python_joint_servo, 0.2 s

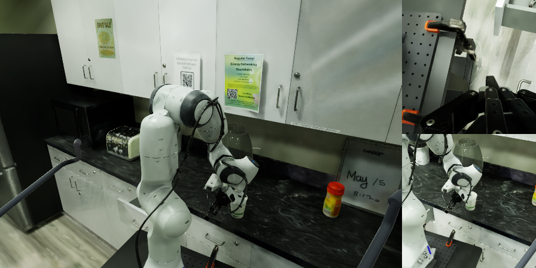R joints -31 0 10 -155 27 126 39, 295 -30 75, -24 50 -83, 97 17 -17, 0. Camera -542 -394 841, 84 40 -36, 43 -90 0
arm.servo_j([-0.543, 0.001, 0.174, -2.700, 0.474, 2.203, 0.684])
arm.gripper.move(0.000)

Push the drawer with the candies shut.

arm.servo_j([-0.456, -0.005, 0.263, -2.708, 0.407, 2.247, 0.789])
